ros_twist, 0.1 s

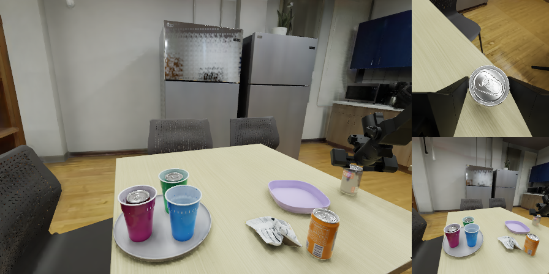R 427 -366 102, 53 -47 -70, -65 -76 1, 54. Camera 19 425 393, 88 -39 -26, -40 -92 3

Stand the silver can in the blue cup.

twist: {linear: {x: 0.004, y: 0.011, z: 0.122}, angular: {x: 0.02, y: 0.03, z: 0.02}}
gripper: {position: 0.047}
